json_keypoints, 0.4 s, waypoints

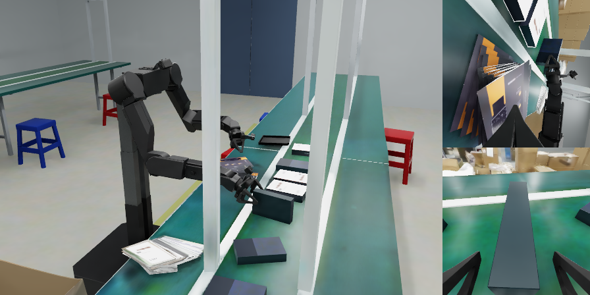R 640 -235 74, 93 -16 -33, -17 -99 1, 85. L 431 171 114, 50 -72 -48, 26 -41 88, 0. Camera 993 -1665 832, -32 88 -34, 94 34 0
{"right": {"points": [528.9, -215.6, 113.4, 649.3, -183.3, 73.3, 631.5, -286.6, 73.9]}, "left": {"points": [370.6, 257.3, 172.1, 433.6, 167.3, 122.9, 428.4, 175.5, 105.4]}}

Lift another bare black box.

{"right": {"points": [548.6, -214.0, 104.0, 663.1, -218.9, 63.6, 655.5, -255.5, 63.9]}, "left": {"points": [370.7, 263.0, 141.5, 433.1, 173.2, 91.2, 427.7, 181.3, 73.8]}}
